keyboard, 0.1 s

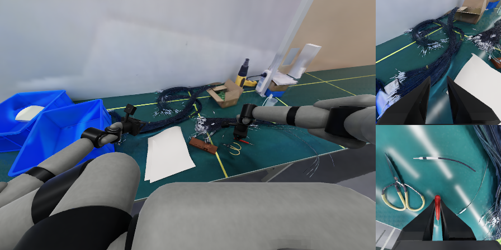R 300 577 444, 5 100 -2, 41 -1 91, 11. L -254 467 466, 40 51 76, 87 5 -48, 34. Base. Camera 592, 0 72 69, 100 0 0

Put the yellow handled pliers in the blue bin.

R> a2 r7 w3 i1 q1 x11 L> d17 w3 i1 e3
